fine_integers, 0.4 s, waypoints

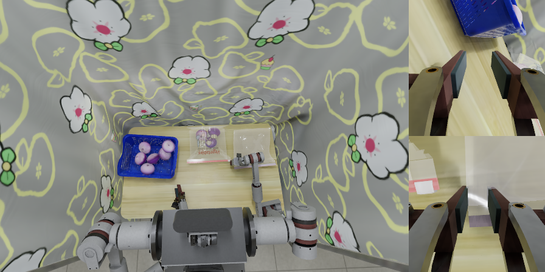R 358 -216 38, 17 2 -99, -8 -100 -3, 22. L 213 147 61, 90 22 -38, 44 -44 78, 30. Camera 63 -7 1347, 35 -1 -94, -3 -100 0
35847,-21627,3774,-31044,1248,-2587,2198,21335,14688,6120,18753,13557,14378,3048

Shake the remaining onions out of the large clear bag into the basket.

36077,-21524,2781,-31051,1246,-2748,4569,21335,14691,6130,18754,13562,14381,3156
